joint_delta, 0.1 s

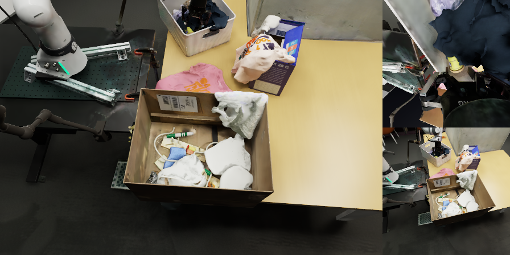R joints 29 43 3 -95 -16 117 121, 525 270 150, -17 -35 -92, 96 14 -23, 63. Camera 621 -731 1046, -5 46 -89, 99 10 0

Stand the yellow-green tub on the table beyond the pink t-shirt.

R500515498493497520505499
